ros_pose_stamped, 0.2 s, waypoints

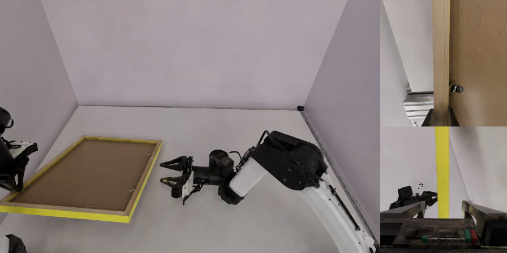R 299 83 85, 8 100 -2, -35 1 -94, 53. L 189 466 155, -8 0 -100, -7 -100 1, 15. Camera -168 3 688, 76 0 -65, 1 -100 1
right_pose: {position: {x: 0.2992, y: 0.0835, z: 0.0846}, orientation: {x: -0.696, y: 0.155, z: 0.097, w: 0.694}}
right_gripper: {position: 0.0525}
left_pose: {position: {x: 0.1894, y: 0.4660, z: 0.1547}, orientation: {x: 0.999, y: -0.034, z: -0.039, w: 0.002}}
left_gripper: {position: 0.0149}

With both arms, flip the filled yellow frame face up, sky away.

right_pose: {position: {x: 0.3030, y: 0.1010, z: 0.0837}, orientation: {x: -0.696, y: 0.156, z: 0.095, w: 0.694}}
right_gripper: {position: 0.0527}
left_pose: {position: {x: 0.1894, y: 0.4660, z: 0.1547}, orientation: {x: 0.999, y: -0.036, z: -0.039, w: 0.006}}
left_gripper: {position: 0.0000}
